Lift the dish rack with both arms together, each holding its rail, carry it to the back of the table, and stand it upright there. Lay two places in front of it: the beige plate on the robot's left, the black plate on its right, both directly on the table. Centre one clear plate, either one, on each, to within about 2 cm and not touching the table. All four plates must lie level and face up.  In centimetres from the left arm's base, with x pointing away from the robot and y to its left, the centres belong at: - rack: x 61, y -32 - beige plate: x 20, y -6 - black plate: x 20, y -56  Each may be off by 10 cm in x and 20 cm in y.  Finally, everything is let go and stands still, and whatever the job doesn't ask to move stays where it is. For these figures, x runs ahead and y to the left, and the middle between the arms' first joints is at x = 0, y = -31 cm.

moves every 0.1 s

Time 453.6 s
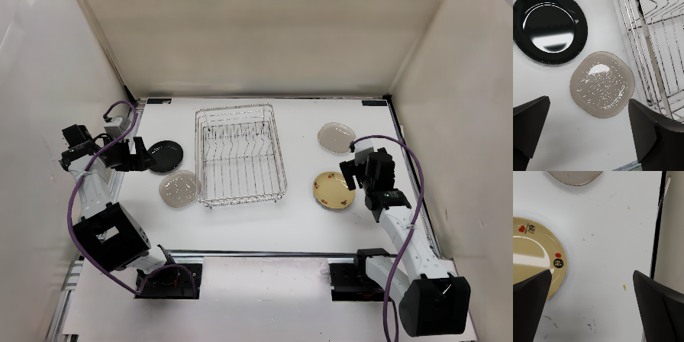C559 R586700372513553584589457513085 L406689374538565566592473473085

R486498505500500503465 L505500503501498501465
R472496511500500505465 L511501506501497502465
R471495511500501505474 L511500505501496502474
R469488516501503507500 L514496507502495503500
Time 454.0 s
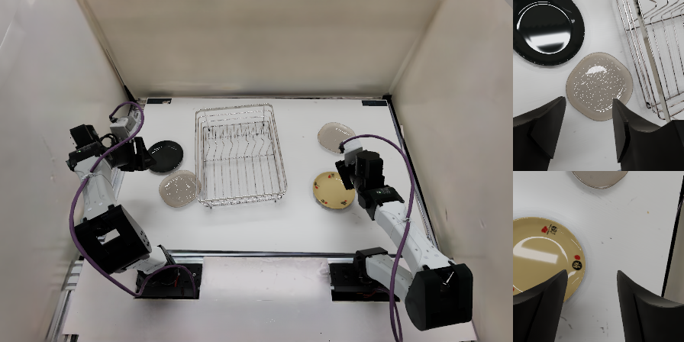C559 R577703373507557582589460520051 L409691375537565566593474474050

R471479519504507508500 L512495509503493504500
R465477522504507510500 L514496511504492504500
R470481518504507508500 L512497510503493503500
R471482517503507509500 L511496511504491503500
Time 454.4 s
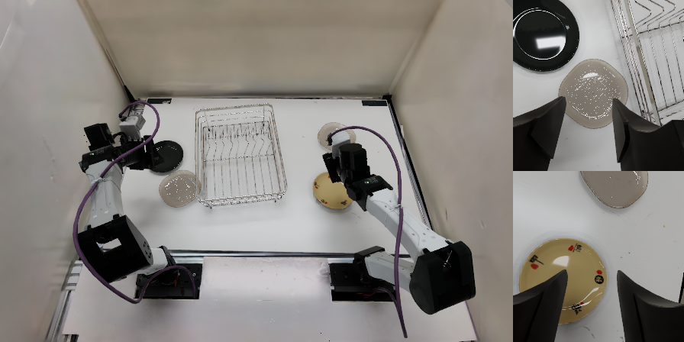C559 R566701378504558582592466520051 L415691377532565568595477477050

R471482517503508509500 L511496513504490504500
R463480520503507510500 L515497514504489505500
R469482517503507508500 L512495513504491504500
R470483517503507509500 L509494514505490504500
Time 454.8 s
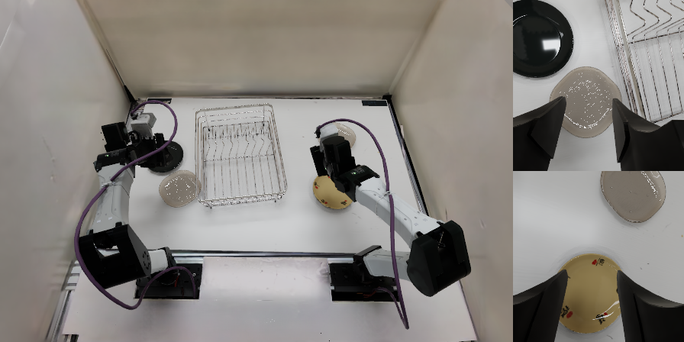C559 R555699382501558581594472519051 L421691380527565571596481481050

R470483517502507509500 L508495514505489504500
R463482520502507510500 L513496515505488505500
R469483517502506508500 L512494513505490504500
R468483517502506508500 L510493514505489504500
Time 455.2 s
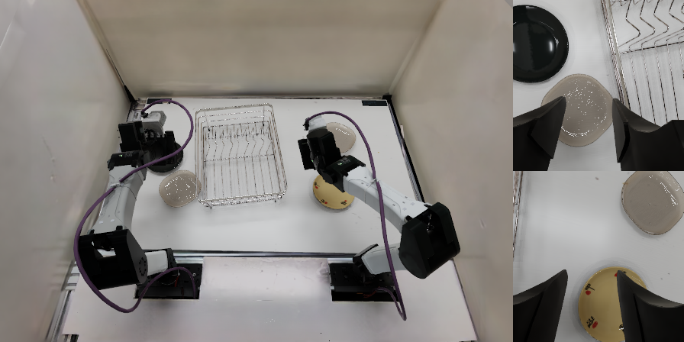C559 R544697387498559581596479517051 L428692382521565573598485486050

R468484517502507509500 L508493514506488504500
R462483520502506510500 L511494515506488505500
R468484516502506508500 L510495513505490504500
R469485516502506508500 L509494514505489504500
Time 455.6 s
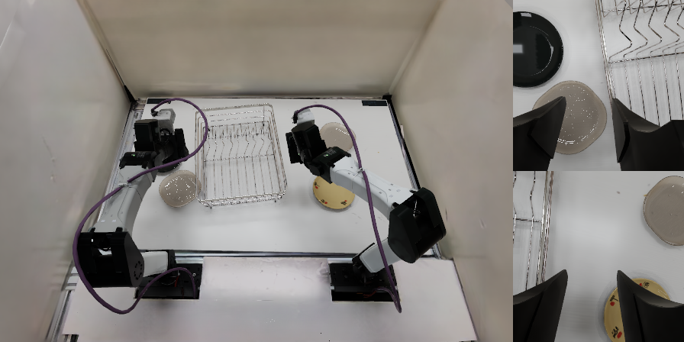C559 R533696391495559580598487516051 L433692385514564575599489491050

R468484516502506508500 L508495515506488504500
R461483520502506509500 L511496517505487505500
R468485516502505508500 L510497515505489504500
R468485516502506508500 L508497516505488504500
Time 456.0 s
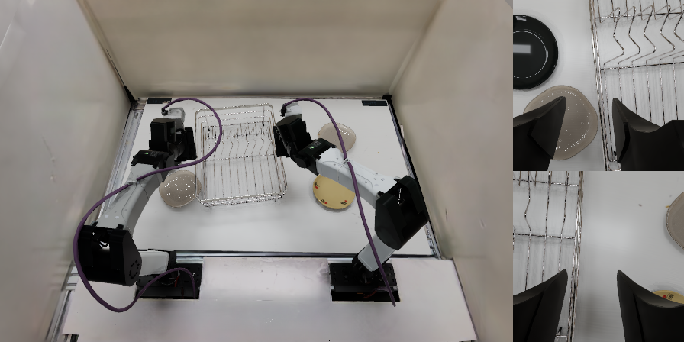C559 R522694396491559580599494515051 L439693387507563577600493497050

R468485515501506508500 L508493518506487504500
R464484518501506509500 L510492519507487504500
R467485516501505508500 L510490518507489504500
R485496510500505504500 L500491516506491503500
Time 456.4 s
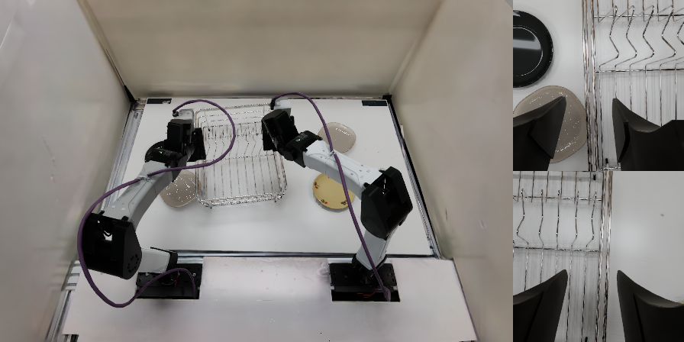C559 R511692400489559580599501514051 L444696389499564577600497503050

R499504507499504501500 L492492515506492502500
R507509505498504499500 L489494514505494501500
R508510506498503499500 L490497512504495501500
R507511505498502498500 L489500510503496501500
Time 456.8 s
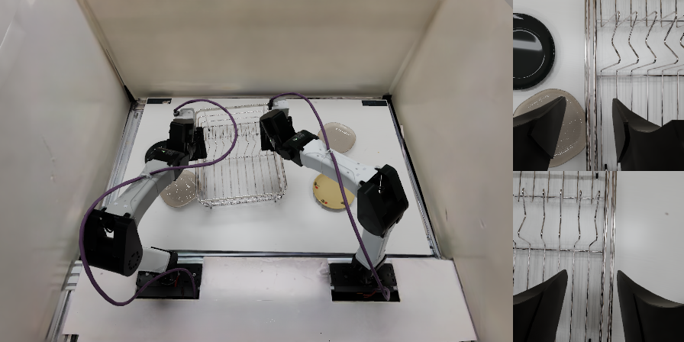C559 R511694401489560579599501513051 L443697390497563577600498505050

R508512505498502498500 L490502509502497501500
R508512504498502498500 L490504507501497501500
R507513503 L490506506500498502500
R507514503 L491508504
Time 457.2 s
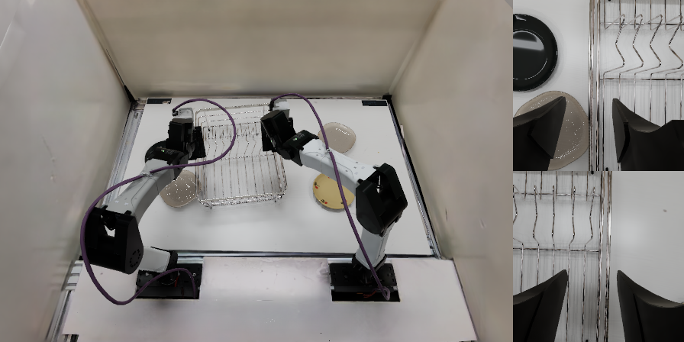C559 R512697401491562578599499512051 L442698391496563577600498507050

R506512504498501499500 L492507504
R505508505 L493504504
R503503506 L495501505
R502501505 L495500505
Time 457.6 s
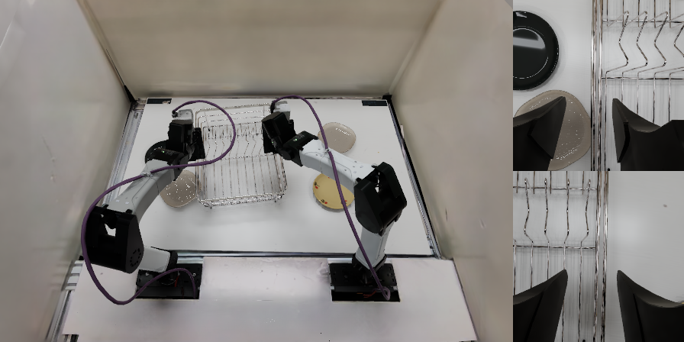C559 R513699401491563577599499512051 L441699391495564577600499507050

R502500505 L495500505
R502500505 L495500505
R502499504 L496500504
R501498504 L497500502
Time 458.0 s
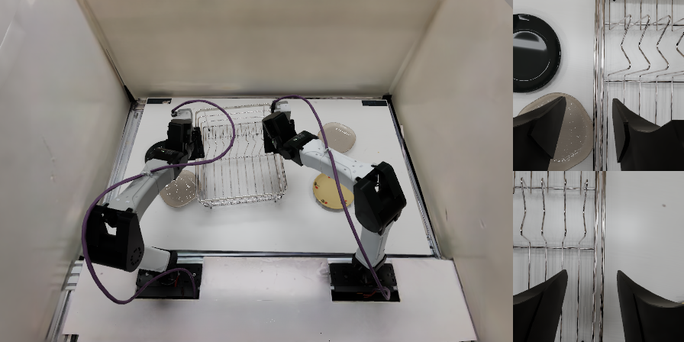C559 R514700402492564577599499512051 L440699392495563577600499507050

R499497502
R499497502
R499497502
R499498501
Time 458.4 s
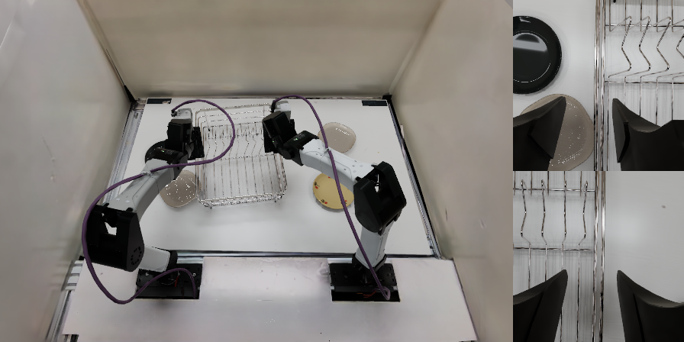C559 R514700402492563577599499511051 L440699392494563578600500507050

R499498501
R499498501
R499498501
R499498501
R499498501
R500497500
R499497500
R499497500
R500497501
R500498500
R500499500
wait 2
R504508504 L502510505
R508518509501501500500 L503521510
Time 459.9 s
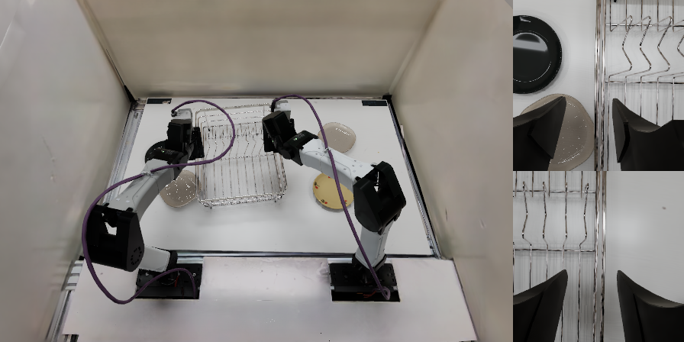C559 R514699403491562578599499511051 L440700392494563578600500508050

R509526511 L505528513500501500500
R510537510 L506532516
R507541505497500498500 L504525515
R502538502497499498500 L503517516503501499500
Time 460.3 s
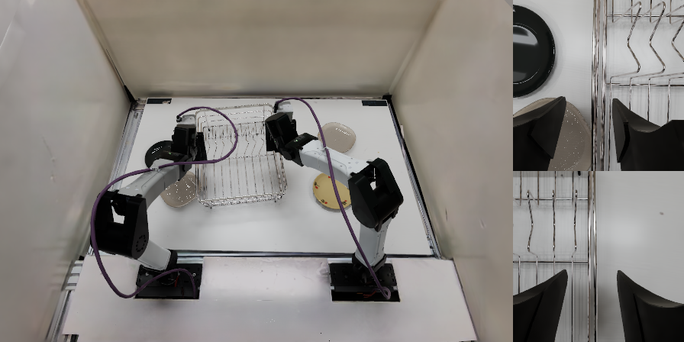C559 R516704407493561579600499509051 L440710394493565575600501508050

R501526500 L502507513504501499500
R502519499 L503502510503501499500
R503515497498499499460 L503500507502502499460
R504515496497499499460 L504500505501502499460
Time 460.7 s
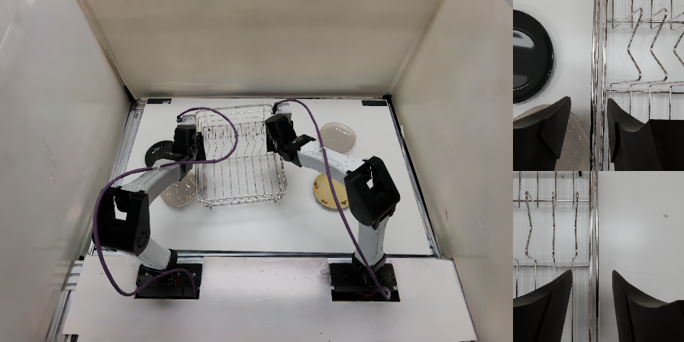C559 R515707408493560580600500509026 L440711397493563577600500508026

R505516495496499498461 L503501504501502499461
R505517494496499498488 L503501504501502500487
R504517494496499498495 L502501503500501500494
R504516493496499499500 L501501502
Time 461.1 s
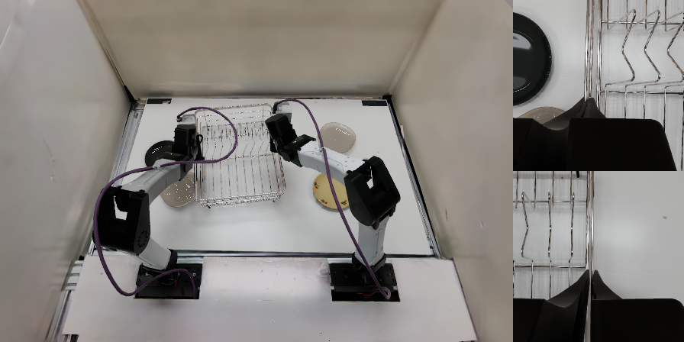C559 R515707408493559580600499510003 L441711397494563578600499508002

R504516493496499499500 L502501502
R504516493496499499500 L502501501
R504503492495500498499 L501488500
R504490492494500498499 L501475500
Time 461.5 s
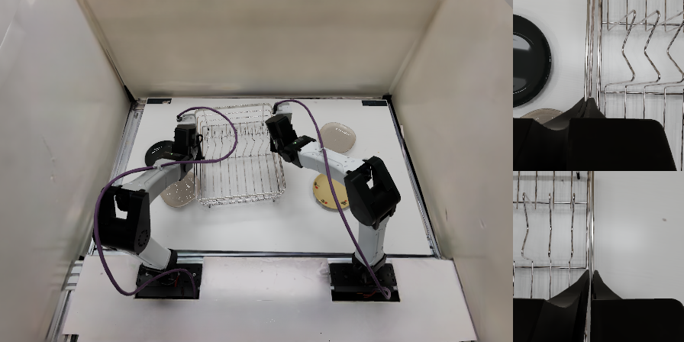C559 R515707409492558581600499510003 L441711398494563578600499508002

R505476492494500498499 L501461499
R504461492495500498499 L501448500
R503463495497499499499 L501452501
R503467497 L500458503505500500498
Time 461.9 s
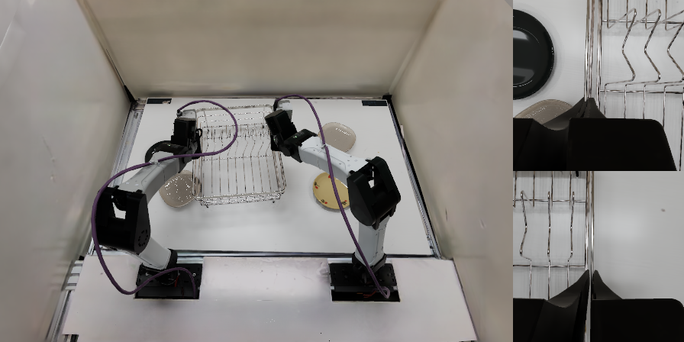C559 R516704407493564576600500509003 L441707396495569572600501507002

R502472500 L500464505508500499498
R502472501503499499499 L500464506509500499498
R502472501504499499499 L500464506509500499498
R502472501504499499499 L500464507509500499498
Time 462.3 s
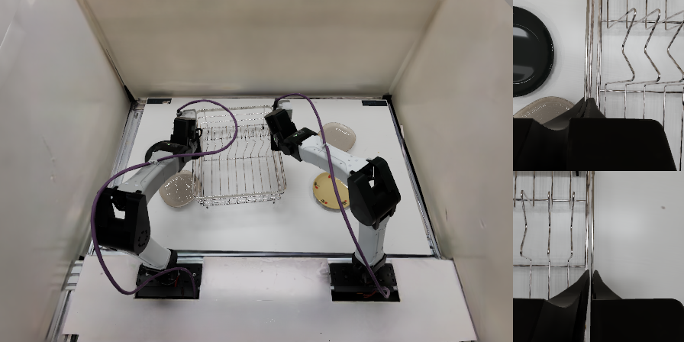C559 R516704406493566575600500509003 L441706395495570572600501507002

R501474502504499500499 L500465508509500500498
R502476503505499499499 L500469510510500500498
R503481503505500499499 L501475510509500499498
R503489502503500499499 L501484509507500499498
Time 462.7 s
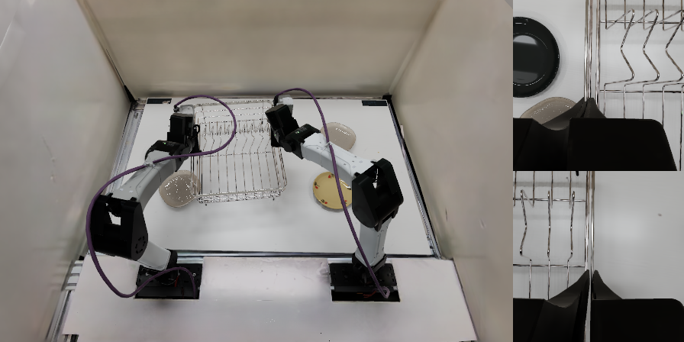C559 R515697407492563577599500510003 L441699395495566575600501506003

R503497501 L501493508505500499498
R503502501 L501497508503499499498
R502503500 L501498507503499499498
R502503500 L501499507
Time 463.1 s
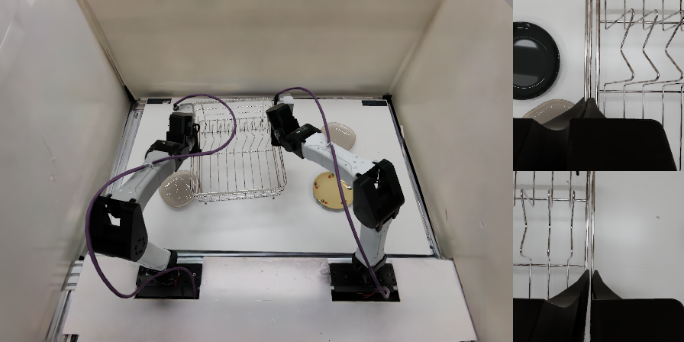C559 R515697407492563578599500510003 L441698396495565576600501506003

R502503500 L501499506
R502504500 L501500505
R502504499 L500501504
R502505498 L500502503
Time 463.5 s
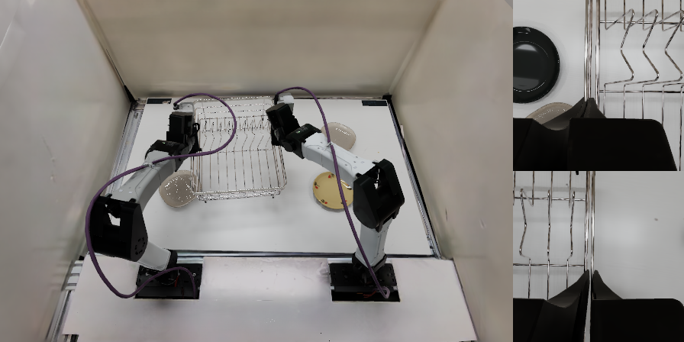C559 R516696407492561579600500510003 L441698397496564577600501505003

R501505498 L500502502
R501505498 L500502501
R501506497 L500502500
R501505497 L499502500
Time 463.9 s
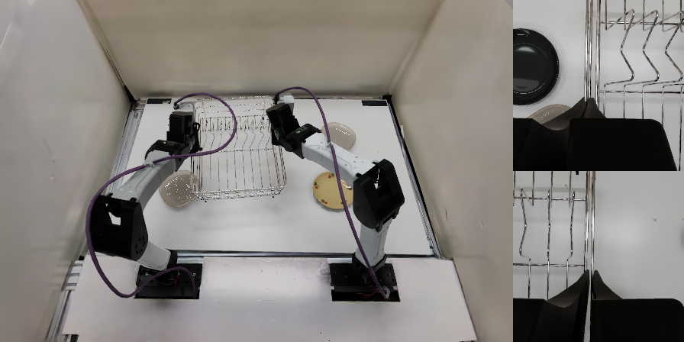C559 R516696407493561579600500509003 L441698398496563577600500505003

R500505497 L499502499
R500505497 L499502499
R500505497 L499502499
R510506506 L509502511499500500498
R519505515498501499499 L518502523499501500498
R518505515 L517501522
R519504520499501500498 L518498526501501501498
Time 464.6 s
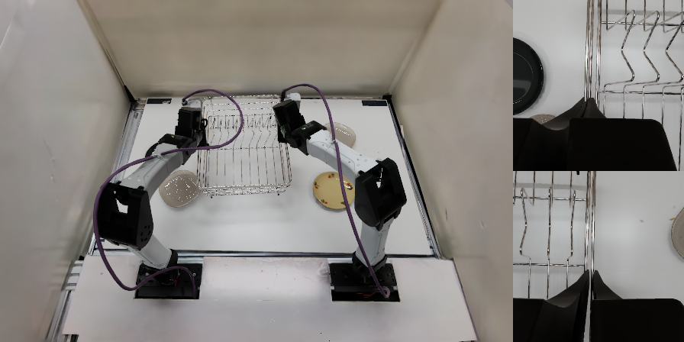C559 R522696410496562578600498507003 L447700403498564577600499503003

R516504523500500501498 L515496526501500501498
R517504527500501502498 L517494532501501502498
R521504532 L520494536
R520504533500501502498 L520495536500500502498
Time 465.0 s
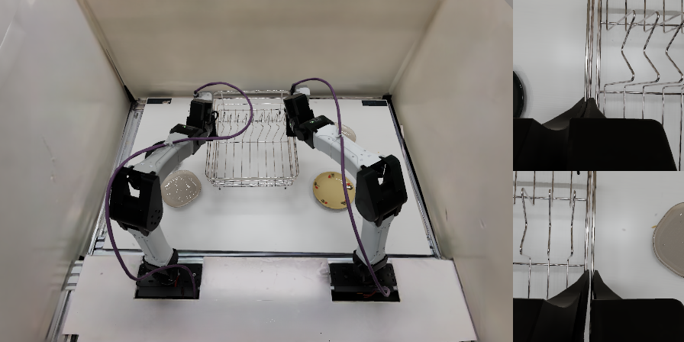C559 R531697417500562578600497503003 L456701413502564577600498498003

R518504532 L518494533500500502498
R518506532500500502498 L517496533500500503498
R516509530500500502498 L516498530
R514510528 L514500528500499503498
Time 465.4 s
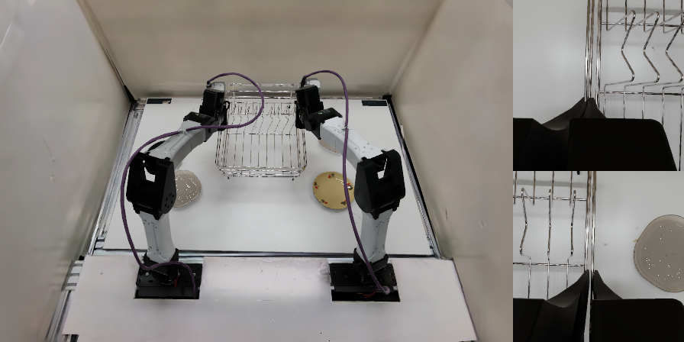C559 R540697426503562578600497499003 L465702424505563577600498495003

R508509522500499503498 L508499519500499503498
R500514516500498503498 L500504511500498503498
R494517512501497503498 L494506505500497503498
R492518512501497503498 L492507504500497503498
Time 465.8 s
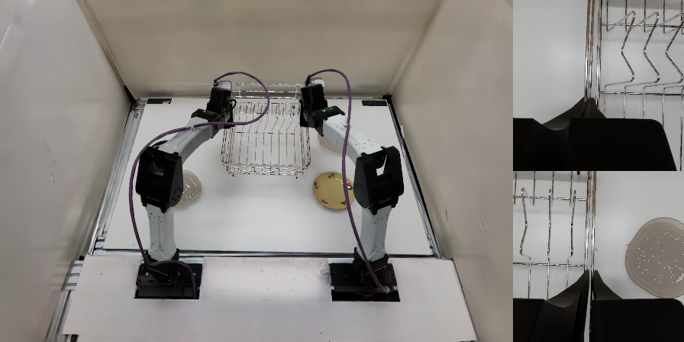C559 R544700428504564577600496498003 L469705428506564577600498494002

R493520511502497503498 L493508505501497503498
R493521510502498503498 L493509504501497503498
R493521509502498503498 L493509503500497503498
R492520509501498503498 L492509502500497503498
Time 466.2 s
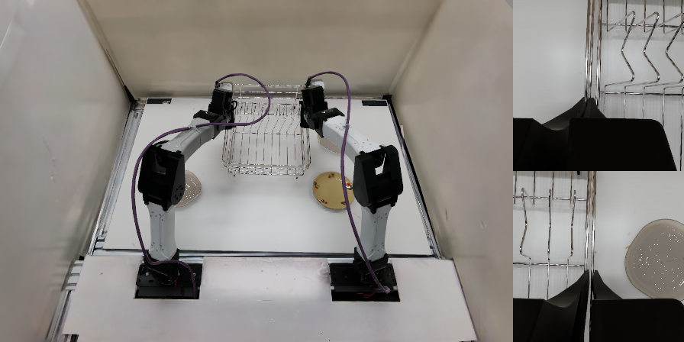C559 R545703429504563577600496498003 L469707429506564577600498493002

R492521508501497503498 L492509501500497503498
R492521508501497503498 L492510501500497503498
R492520507501498503498 L492509500500497503498
R491517506501498503498 L491507499500497502498
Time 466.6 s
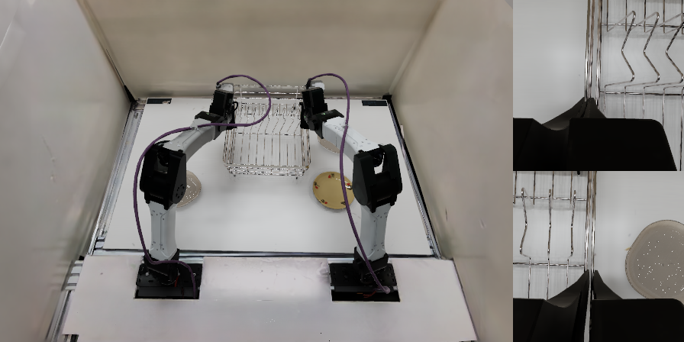C559 R545705430504563578600497498003 L470709430506563577600498493002

R491516505501497503498 L490505498500497502498
R491514505501497503498 L490504497500497502498
R491514504500498503498 L491504497499497502498
R491513504500498503498 L491503497499497502498
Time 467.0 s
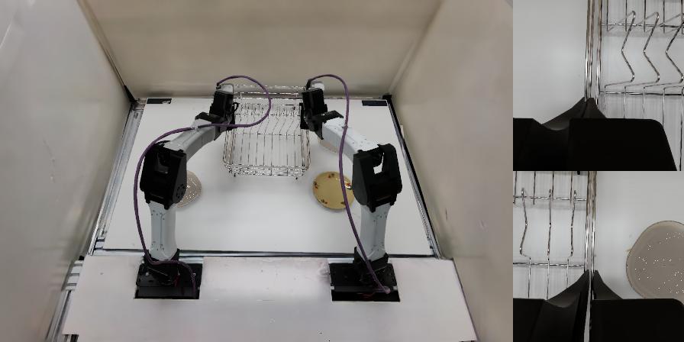C559 R545706431504562578600497498003 L469710431506563577600499494002

R491512504500498503498 L491502497499497502498
R493510502 L492502497
R495509500 L494502496
R496508498 L495502496
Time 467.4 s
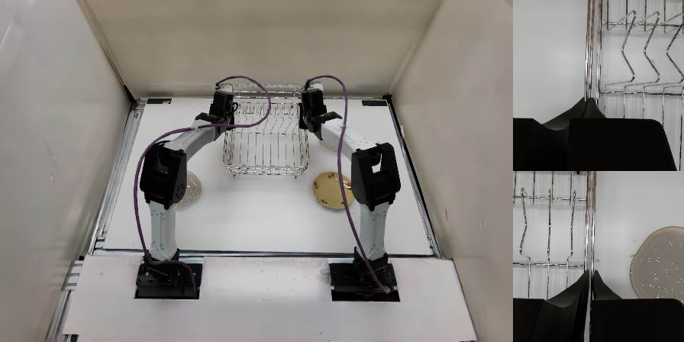C559 R544707432502561579600498499003 L468710431504562578600500496002

R497507497 L496502495
R497507497 L496502496
R499507497 L497502496
R499507497 L497501496
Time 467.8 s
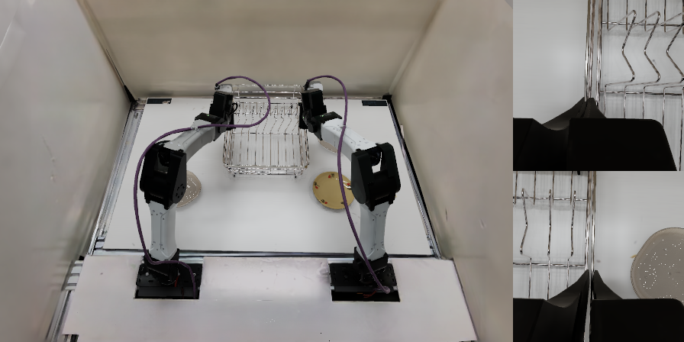C559 R544707433501561579600498500003 L468710431503563578600500496002

R500507497 L498501496
R500507496 L498501496
R501506496 L498501496
R501506496 L498500496
R501506496 L499500496
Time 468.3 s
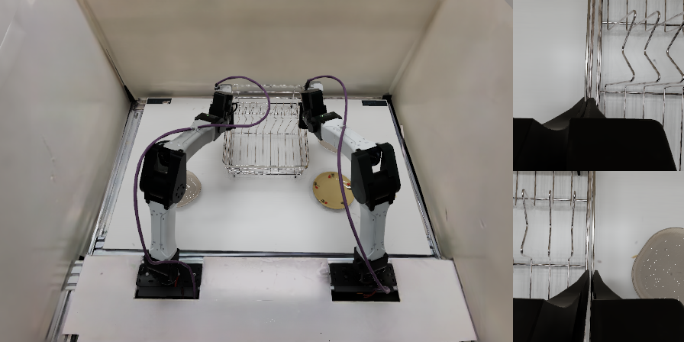C559 R543707433501561580600499499003 L468710431503563578600499496002

R501506496 L499500496
R501506496 L499500497
R501506496 L500500498
R502506496
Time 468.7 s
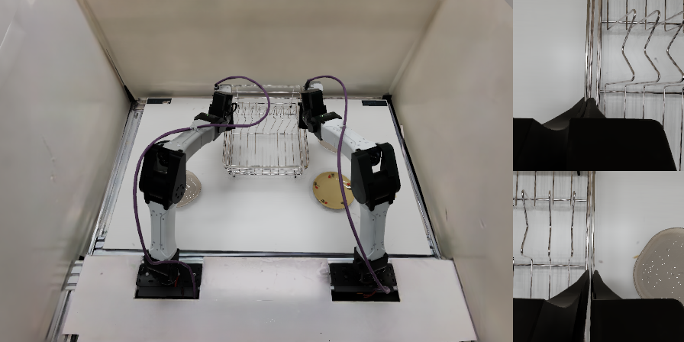C559 R543707433500561580600500499003 L468710430503563577600500497002

R503506496
R503506496
R502499497498500498539 L500501499500501501538
R502492497498500499539 L500501499500501501538
R502487499499501499532 L502487497500501500532
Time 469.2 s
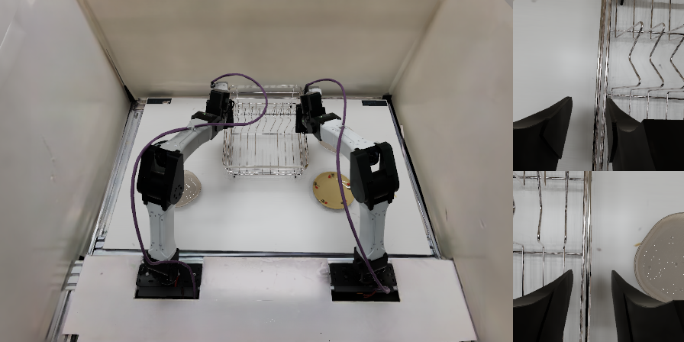C559 R544713429501568573600498501040 L464706431500561579600500500038

R500467508506501501500 L510482493497504500500
R497456516511501502500 L516489491495506500500
R496439518514501503500 L516472488495506501500
R495422520515501503500 L516458485494506501500
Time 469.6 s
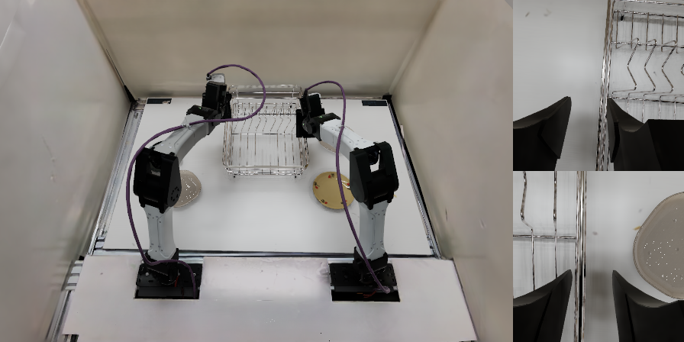C559 R545715425502574568600496501041 L463696431499559581600499501039

R495422522517501504500 L516469485494506501500
R495427523517501504500 L516485487494506501500
R497425517516502504500 L507506479491503499500
R497428516516502503500 L508522482489503499500
